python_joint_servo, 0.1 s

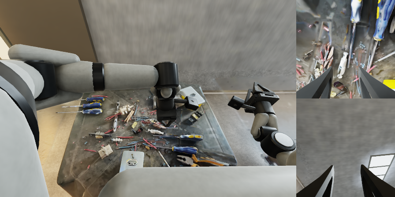R joints 35 46 19 -133 -49 16 8, 498 -367 170, 98 -17 10, -10 0 99, 38. L joints -61 27 -77 -112 18 70 -44, 395 -10 93, -6 -10 -99, -100 2 6, 36. Torso joints 520. Base. Camera 63 61 567, 69 0 -72, -1 -100 -1
right.servo_j([0.616, 0.811, 0.338, -2.314, -0.853, 0.278, 0.139])
right.gripper.move(0.038)
left.servo_j([-1.069, 0.472, -1.341, -1.956, 0.310, 1.213, -0.774])
left.gripper.move(0.036)
torso.move(0.520)
base.move(0.000, 0.000, 0.000)

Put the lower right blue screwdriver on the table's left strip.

left.servo_j([-1.017, 0.301, -1.323, -1.901, 0.326, 1.322, -0.735])
left.gripper.move(0.037)
